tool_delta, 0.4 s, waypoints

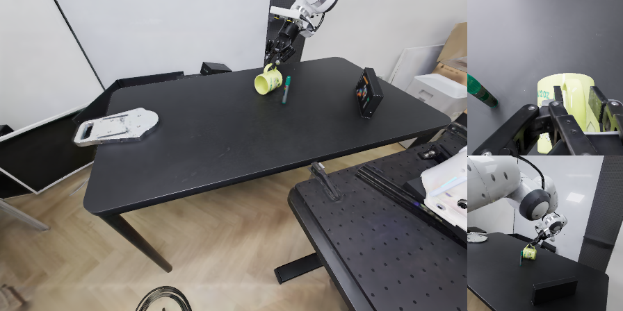R 150 337 837, -52 73 -44, -65 0 76, 34. Camera 457, -1 73 68, 100 2 0

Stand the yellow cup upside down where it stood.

R498499502500501500500
